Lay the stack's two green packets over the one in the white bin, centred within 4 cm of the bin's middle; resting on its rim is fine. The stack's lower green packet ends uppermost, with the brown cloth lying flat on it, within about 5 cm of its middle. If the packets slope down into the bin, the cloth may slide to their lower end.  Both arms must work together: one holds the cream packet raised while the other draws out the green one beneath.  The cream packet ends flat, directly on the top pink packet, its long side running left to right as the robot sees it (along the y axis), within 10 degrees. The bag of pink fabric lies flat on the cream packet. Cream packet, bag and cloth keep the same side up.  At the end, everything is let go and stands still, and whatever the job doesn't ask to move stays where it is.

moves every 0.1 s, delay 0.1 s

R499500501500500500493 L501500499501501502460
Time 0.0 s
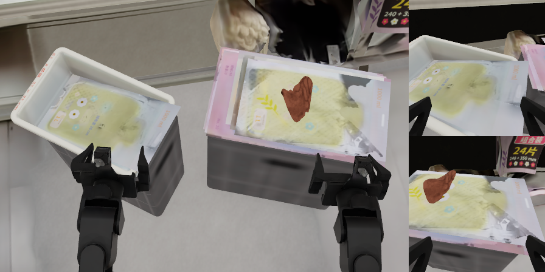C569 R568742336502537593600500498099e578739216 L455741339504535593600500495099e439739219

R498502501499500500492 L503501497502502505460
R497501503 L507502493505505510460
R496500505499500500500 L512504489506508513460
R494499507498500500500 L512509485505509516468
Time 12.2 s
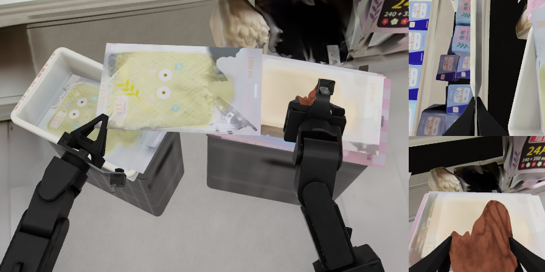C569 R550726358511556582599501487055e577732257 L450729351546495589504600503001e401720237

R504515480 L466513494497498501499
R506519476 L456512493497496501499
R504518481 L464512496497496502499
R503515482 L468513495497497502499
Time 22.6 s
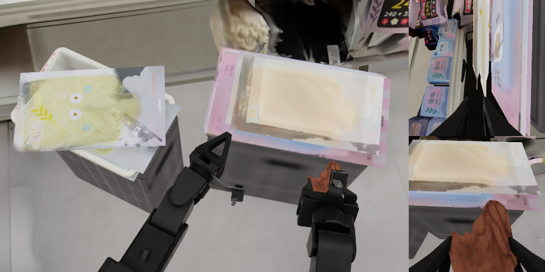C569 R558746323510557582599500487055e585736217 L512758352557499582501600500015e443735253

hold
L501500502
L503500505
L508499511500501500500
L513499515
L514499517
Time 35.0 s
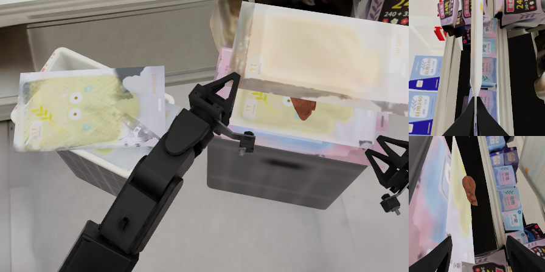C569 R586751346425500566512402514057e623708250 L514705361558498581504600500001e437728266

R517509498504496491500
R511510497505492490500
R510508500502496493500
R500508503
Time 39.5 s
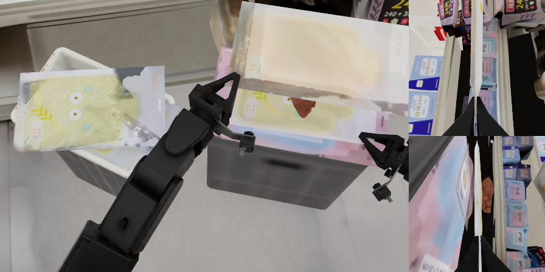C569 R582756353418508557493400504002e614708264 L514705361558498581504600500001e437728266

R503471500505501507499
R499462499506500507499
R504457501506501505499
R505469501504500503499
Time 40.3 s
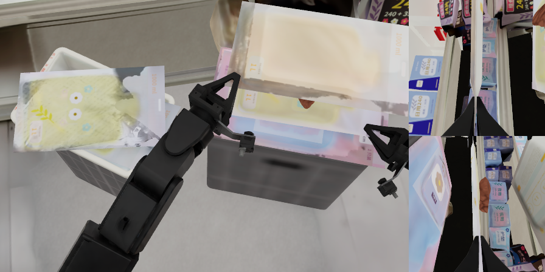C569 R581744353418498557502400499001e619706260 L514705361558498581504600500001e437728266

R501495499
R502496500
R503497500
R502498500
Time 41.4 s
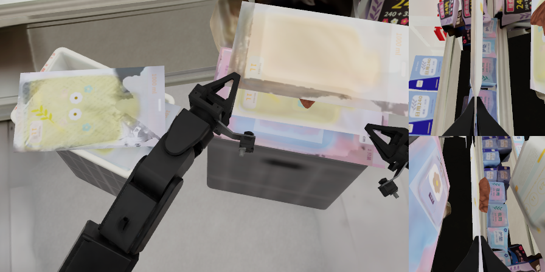C569 R581743353418497557502400498001e620706259 L514705361558498581504600500001e437728266

R472499493500501500499
R462499490
R459498487500498500499
R458497489500499500499
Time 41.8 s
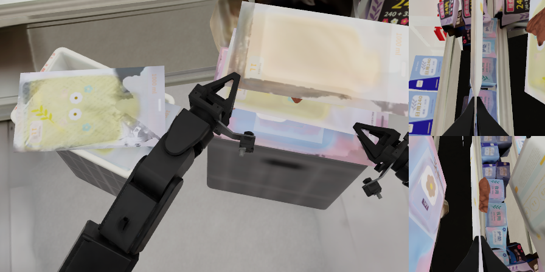C569 R573741352421496562503400498001e620707256 L514705361558498581504600500001e437728266

R458496490501499500499
R455496489501499500499
R467498492
R466498490500498500499
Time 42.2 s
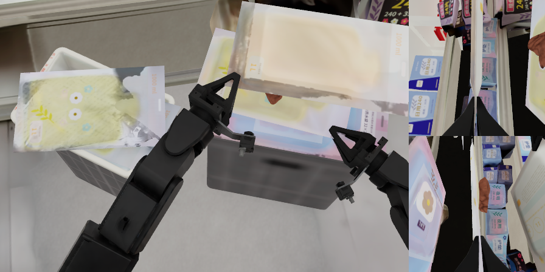C569 R561740350424497565502400497001e620709254 L514705361558498581504600500001e437728266

R460499492
R450497487500498502499
R459497490
R459499489501498502499
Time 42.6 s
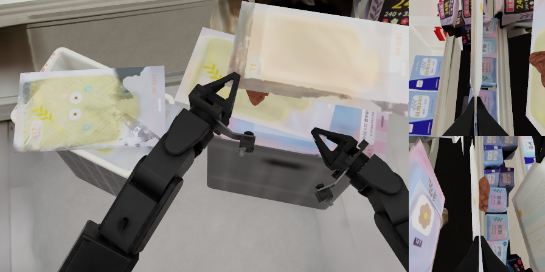C569 R551739348426498567501400498001e618711253 L514705361558498581504600500001e437728266

R459501492501501500499
R451499489500500501499
R460497489500497502499
R460497489501497502499
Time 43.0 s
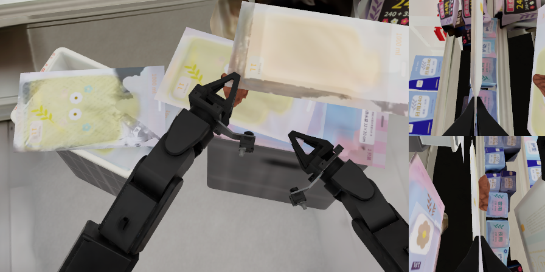C569 R539740346428498569500400498001e614715253 L514705361558498581504600500001e437728266

R460500492500501501499
R451500489500500502499
R459497488501498502499
R461498489
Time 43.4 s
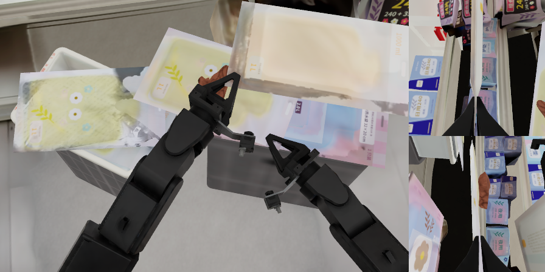C569 R528740345430498571501400498001e609718254 L514705361558498581504600500001e437728266

R461499491501501500499
R452498490501501501499e470518501
R458495488500498503499e475515500
R460497488500498503499
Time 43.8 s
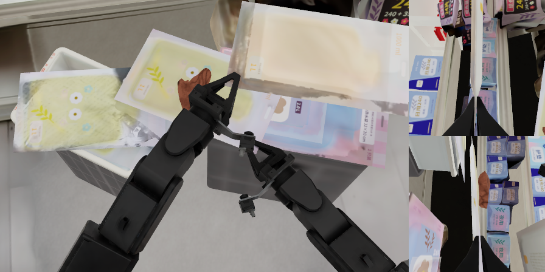C569 R516741343432499573500400498001e602722255 L514705361558498581504600500001e437728266

R462498492501501501499
R453498491
R459497490500498502499
R462500490500499501499
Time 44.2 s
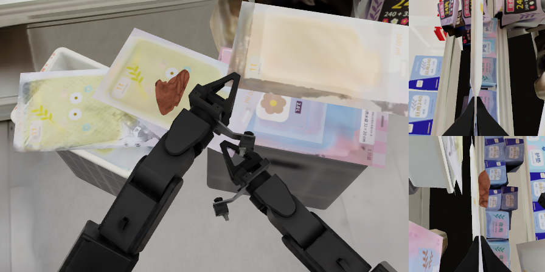C569 R505740341434498575501400498001e594727256 L514705361558498581504600500001e437728266

R463501492501502499499
R453499490
R461499489500498502499
R462501489500499501499
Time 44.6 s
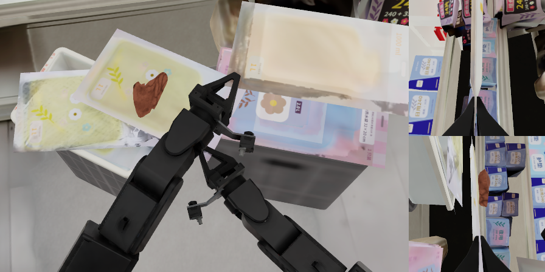C569 R493740339436498577501400498001e585730257 L514705361558498581504600500001e437728266

R463503492500502499499
R453501489499501500499
R461498489
R462500489500499501499
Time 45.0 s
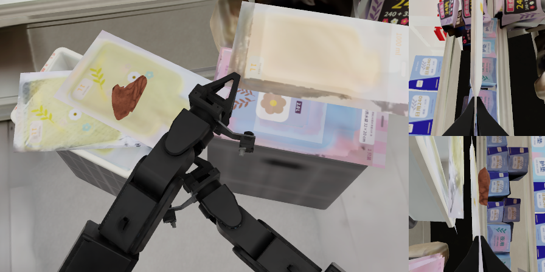C569 R484741338440498580500400498001e577732257 L514705361558498581504600500001e437728266

R461503491500501499499
R453502489500501500499
R463498488
R468503489
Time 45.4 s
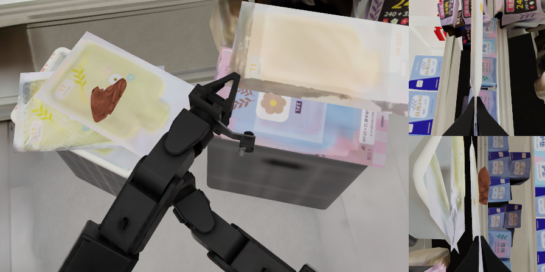C569 R471741336442498581501400498001e566733258 L514705361558498581504600500001e437728266

R473509492
R470509492500500499499
R472506492
R474501492e483495510
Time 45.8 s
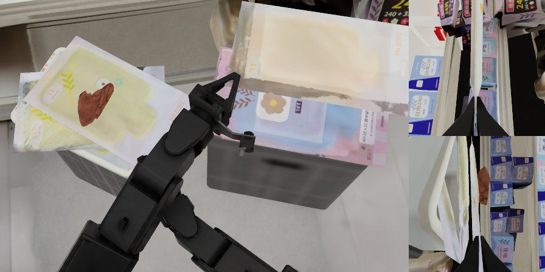C569 R464745335443499582500400499001e559734258 L514705361558498581504600500001e437728266

R480501493e490495511
R483501496501497499499
R487498501
R486499501
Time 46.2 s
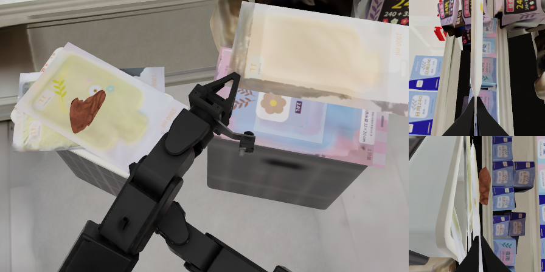C569 R461747332443499582501400499001e557733259 L514705361558498581504600500001e437728266

R485499501
R484501500e489493513
R485502500e490493514
R487501499502498498499
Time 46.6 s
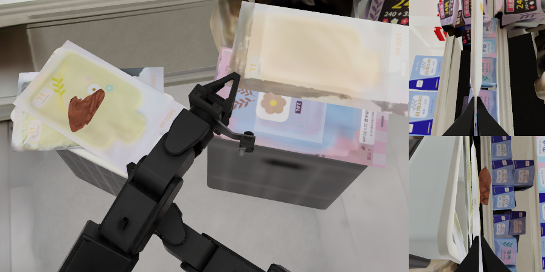C569 R459748332444498583503400499001e555733260 L514705361558498581504600500001e437728266

R489500499
R489499498501498499519
R490499498501498498519
R490499498501498498513
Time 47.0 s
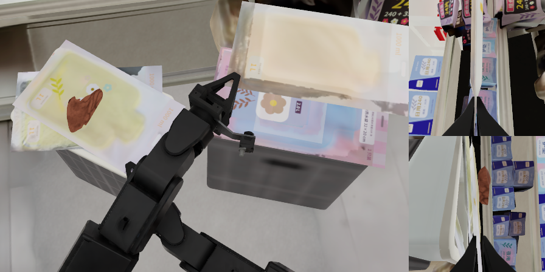C569 R459748332444497583503400498012e554732262 L514705361558498581504600500001e437728266

R490502498500498498500
R493503498
R495503498
R498503498
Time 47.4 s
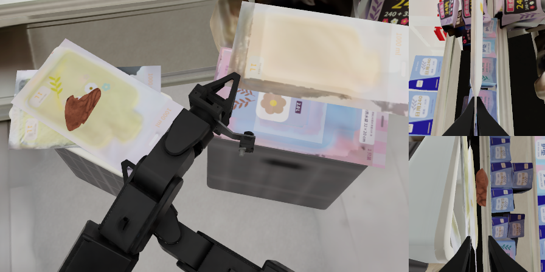C569 R457747333443497582503400498018e553731263 L514705361558498581504600500001e437728266

R499502499
R499502499
R499502499
R499502499
R500502499
R500502499
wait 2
R502502497
R504502494
R509501488
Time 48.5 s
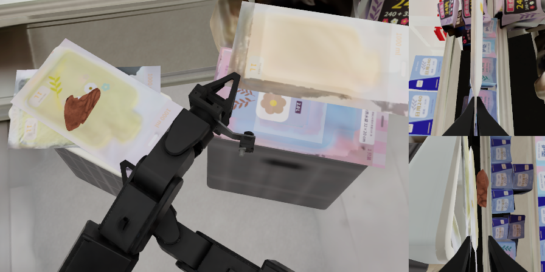C569 R456748332443497582502400498018e553732262 L514705361558498581504600500001e437728266

R513499481
R524499476500501501517
R532496478499503501517e535506485
R537491492497506501514e534503490
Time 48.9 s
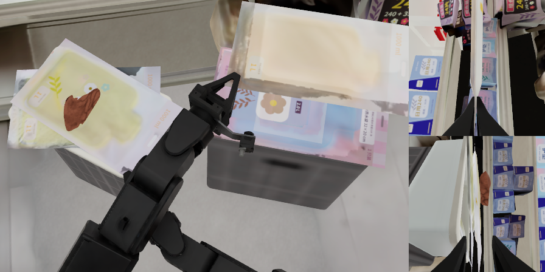C569 R460749326443500582500400499031e558733259 L514705361558498581504600500001e437728266

R538488504496508501506
R534487508496508503500
R536491512496509503500
R539494516495511501500
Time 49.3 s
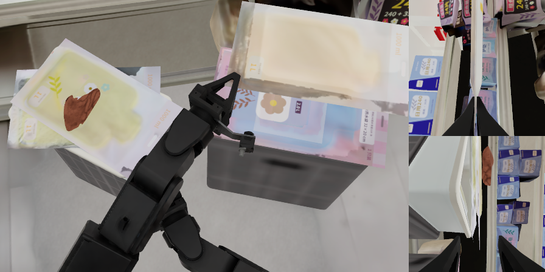C569 R471748327450506586498400506040e567734257 L514705361558498581504600500001e437728266

R542496518494512500500
R530493512497508501500
R529494511497508502500
R535496514495510501500
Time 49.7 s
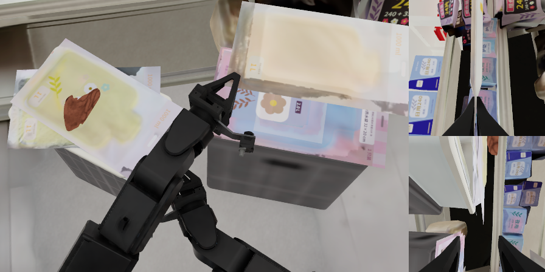C569 R483748332461513591497401513040e572733256 L514705361558498581504600500001e437728266

R543495519495511500500
R532494513498508501500
R530492513498508501500
R534493516496510501500
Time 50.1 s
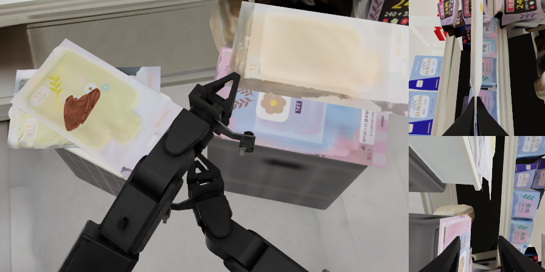C569 R493749337471520594497402520040e575733255 L514705361558498581504600500001e437728266

R543491522496512500500
R532492516498508500500
R530488517500508501500
R535488520498510501500
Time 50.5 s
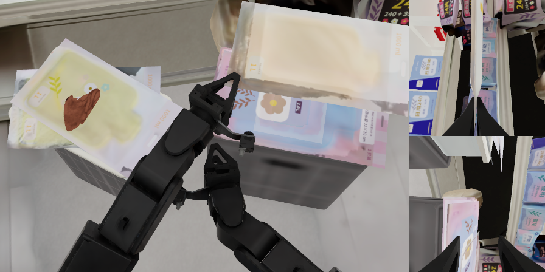C569 R504752342483530594499405530040e578733255 L514705361558498581504600500001e437728266

R542486526498511500500
R532484521500508500500
R530485522500507500500
R532489524499508500500
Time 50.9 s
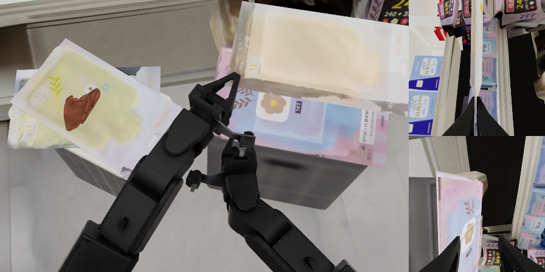C569 R514752348493537593501407537040e580731256 L514705361558498581504600500001e437728266

R540487530499510500500
R532490523500507500500
R531492523501506499500
R533496527499506499500
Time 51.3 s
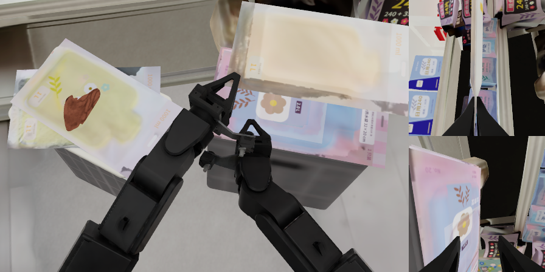C569 R523750355500540592504408540040e581730260 L514705361558498581504600500001e437728266

R539494534499508499500
R532490526501507499500
R530493524500505499500
R531497526499505500500
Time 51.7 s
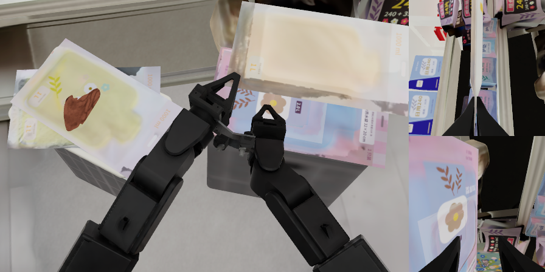C569 R531751363506543590506410542040e582727264 L514705361558498581504600500001e437728266

R538493532500507499500
R533491526501506499500
R527494520500505499500
R523499515500505500500
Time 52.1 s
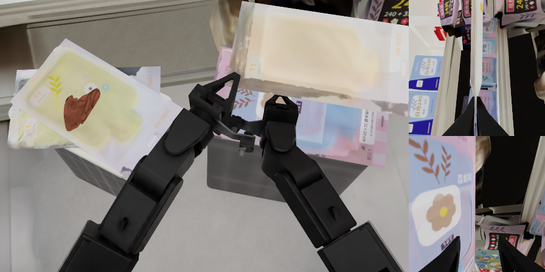C569 R539752372511545589506411545040e583724269 L514705361558498581504600500001e437728266

R523497516501504500500
R519495514501504500500
R518493513501504500500
R514491511502503501500
